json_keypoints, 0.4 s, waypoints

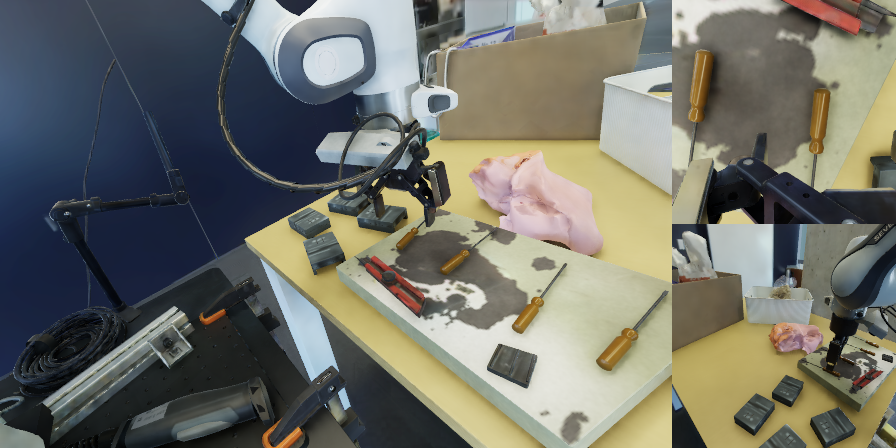R 604 5 86, 1 1 -100, -30 95 1, 87. Camera 294 -361 377, 39 78 -49, 81 -55 -22
{"arm": {"points": [602.6, 3.5, 206.3, 620.3, -45.7, 85.9, 588.2, 56.2, 86.9]}}

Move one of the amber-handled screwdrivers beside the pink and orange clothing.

{"arm": {"points": [608.4, 2.8, 202.3, 622.8, -49.1, 82.4, 594.1, 54.0, 82.1]}}
